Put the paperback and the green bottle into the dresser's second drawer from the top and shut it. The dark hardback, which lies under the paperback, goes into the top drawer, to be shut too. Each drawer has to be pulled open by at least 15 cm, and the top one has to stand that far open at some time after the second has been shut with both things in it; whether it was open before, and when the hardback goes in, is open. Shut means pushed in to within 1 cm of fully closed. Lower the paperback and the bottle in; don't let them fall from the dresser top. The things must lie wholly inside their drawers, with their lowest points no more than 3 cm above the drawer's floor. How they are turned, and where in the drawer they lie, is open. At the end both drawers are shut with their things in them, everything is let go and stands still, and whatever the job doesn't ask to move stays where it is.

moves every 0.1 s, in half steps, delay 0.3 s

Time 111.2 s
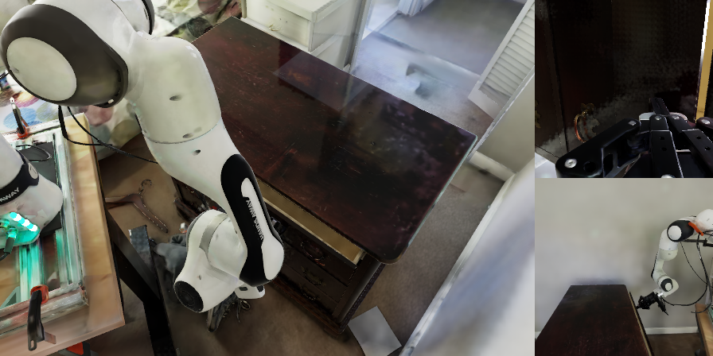C556 R510712355551555566535417543000e446566346

R543520533
R542520529
R540520527
R536520523
R533520518
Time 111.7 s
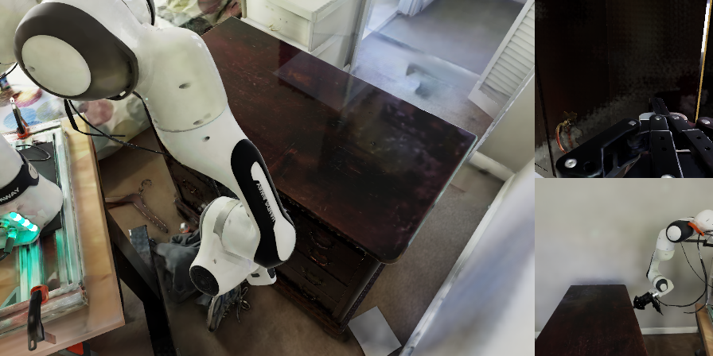C556 R516712362550555567535417543000e446567349

R510512490500504497540e503512489
R489504465500504497540
R480500457500504497540
R465476442500504497540
R450452436501502496540
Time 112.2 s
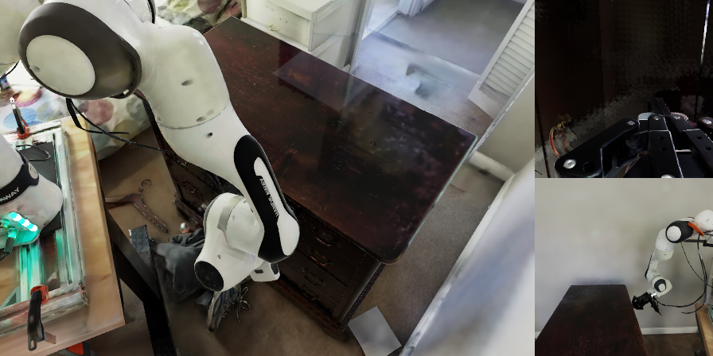C556 R517712362551555566535417543011e446567349

R442428431501500496540
R437412430500500494540
R453428453500500494540
R470450480501500493532
R483474500501498496523
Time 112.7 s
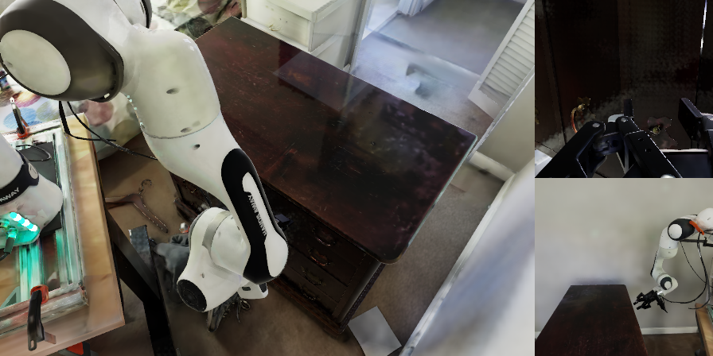C556 R510708351551556565537417542052e445563345

R490490510501498496514
R495498509500498497505
R497500509
R499498507
R500498503
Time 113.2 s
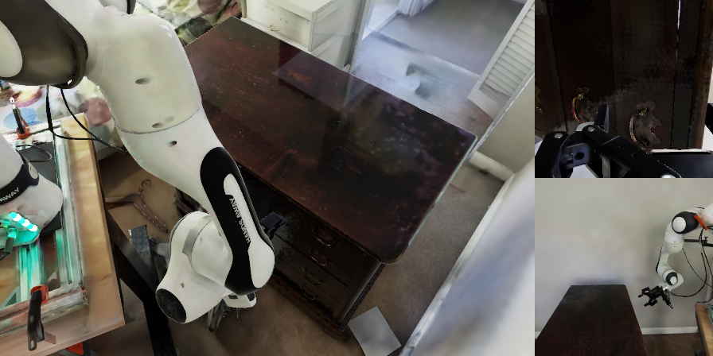C556 R506701346552555565536417542088e441556342

hold
R503496497
R503496497
R503498497
hold
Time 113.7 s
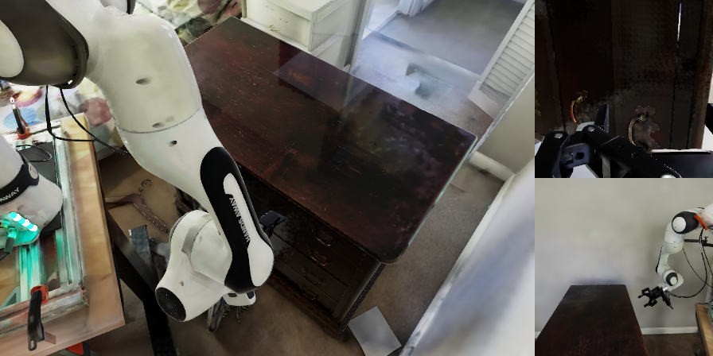C556 R505701347551555566535417542088e441556342

hold
hold
hold
hold
hold
hold
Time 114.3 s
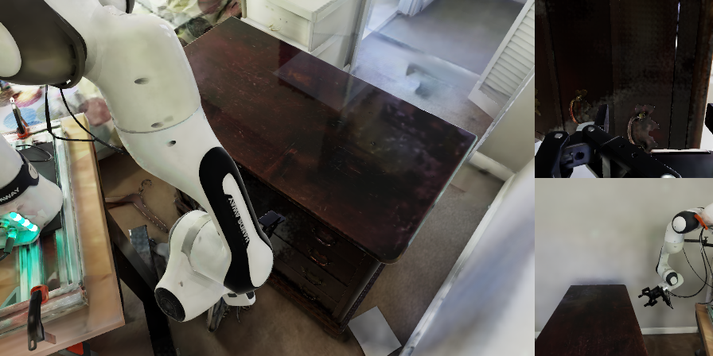C556 R506701347552555566535416542088e441556342

hold
hold
hold
hold
hold
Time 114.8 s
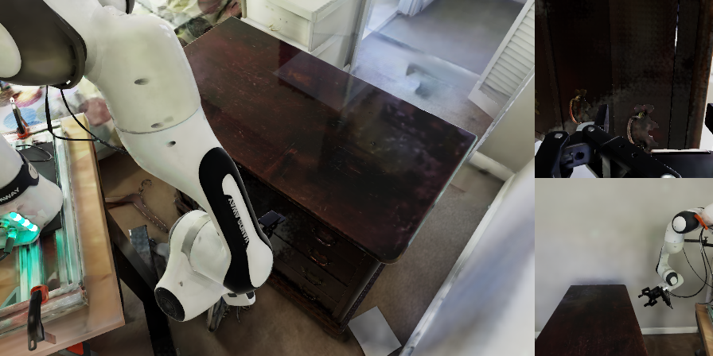C556 R506701347552555565535416542088e441556342

hold
hold
hold
hold
hold
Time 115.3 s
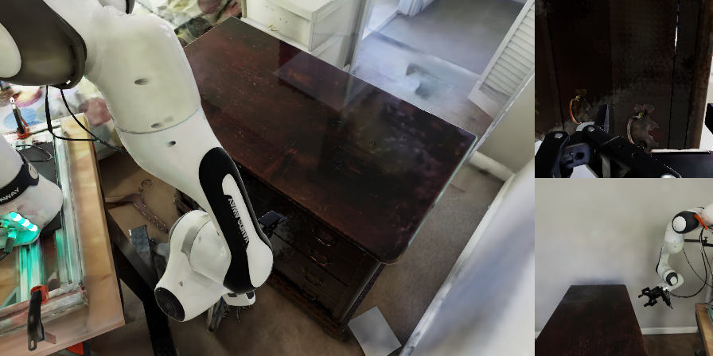C556 R506701347552555565535416542088e441556342

done
